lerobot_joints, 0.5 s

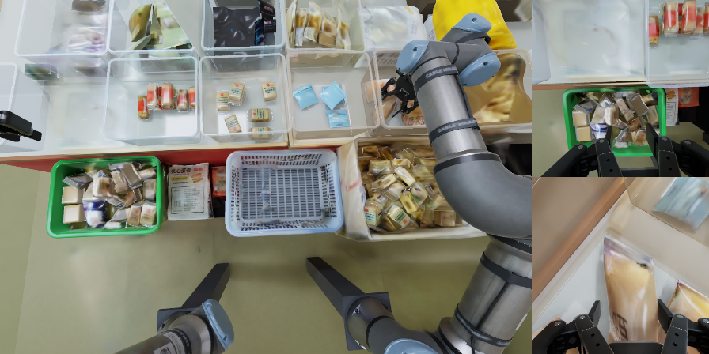R joints -98 -153 -40 -94 100 -137, 759 -497 8, -26 21 -94, 79 61 -8, 74. L joints -53 -110 -76 -84 90 37, 588 585 272, 0 0 -100, 0 -100 0, 47. Camera 381 37 728, 17 -4 -98, -6 -100 3
{"right_j1.pos": -98.2, "right_j2.pos": -153.0, "right_j3.pos": -40.0, "right_j4.pos": -94.2, "right_j5.pos": 99.9, "right_j6.pos": -136.7, "right_grip.pos": 84, "left_j1.pos": -52.8, "left_j2.pos": -110.4, "left_j3.pos": -75.7, "left_j4.pos": -83.9, "left_j5.pos": 90.0, "left_j6.pos": 36.9, "left_grip.pos": 54}

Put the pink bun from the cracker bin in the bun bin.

{"right_j1.pos": -98.2, "right_j2.pos": -150.3, "right_j3.pos": -38.6, "right_j4.pos": -98.0, "right_j5.pos": 99.9, "right_j6.pos": -136.7, "right_grip.pos": 86, "left_j1.pos": -52.8, "left_j2.pos": -110.4, "left_j3.pos": -75.7, "left_j4.pos": -83.9, "left_j5.pos": 90.0, "left_j6.pos": 36.9, "left_grip.pos": 53}
